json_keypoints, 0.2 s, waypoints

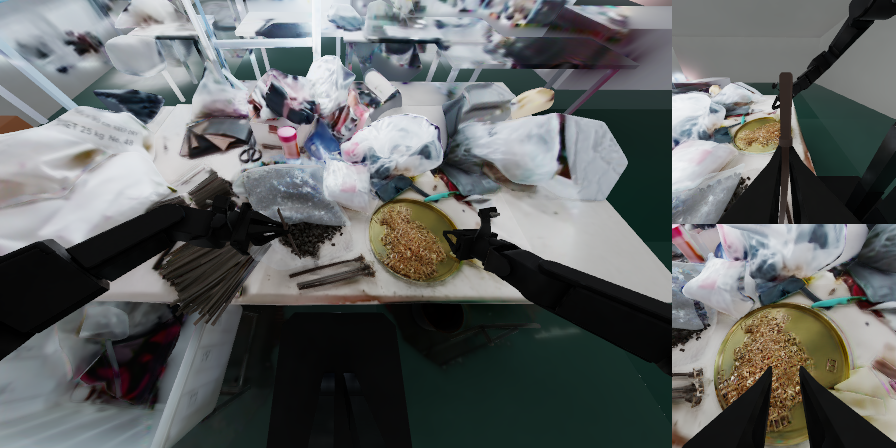R 468 -320 143, 75 22 -63, 19 -97 -13, 30. L 408 135 275, 0 -100 0, -100 0 0, 8. Base. Camera 216 24 639, 49 -1 -87, 0 -100 1
{"right": {"points": [378.0, -347.4, 217.9, 462.8, -295.9, 145.9, 472.3, -345.0, 139.5]}, "left": {"points": [408.9, 254.6, 275.3, 394.5, 134.7, 275.2, 422.2, 134.6, 275.2]}, "base": [0.0, 0.0, 0.000]}

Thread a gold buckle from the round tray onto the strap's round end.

{"right": {"points": [382.7, -364.8, 215.3, 467.4, -324.3, 136.3, 472.7, -374.8, 132.5]}, "left": {"points": [409.1, 254.6, 275.2, 398.3, 134.7, 275.2, 418.3, 134.5, 275.1]}}
